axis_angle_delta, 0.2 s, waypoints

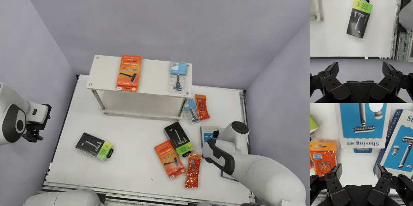R 289 -348 102, -21 1 -98, 5 -100 -2, 66. L 289 458 366, 0 0 -100, -100 -1 0, 85. Camera 69 -17 1177, 43 2 -90, 10 -100 2

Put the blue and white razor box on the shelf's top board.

right position: -0.2 -0.8 -1.7; rotation: -0.44 -0.19 0.88 2.2
left position: 0.0 0.0 0.0; gripper: 8.5
